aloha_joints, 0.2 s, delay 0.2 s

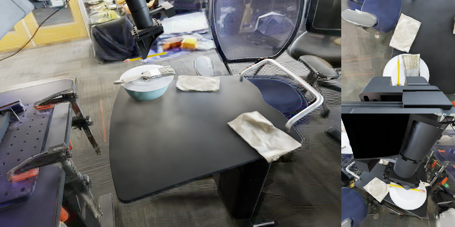R joints 31 152 137 -64 8 35, 442 268 135, 23 -2 -97, -7 -100 1, 5. Camera 338 -426 422, 20 76 -62, 95 -31 -7
[0.543, 2.653, 2.391, -1.117, 0.138, 0.604, 0.07]

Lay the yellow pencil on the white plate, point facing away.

[0.553, 2.676, 2.408, -1.170, 0.100, 0.555, 0.00]
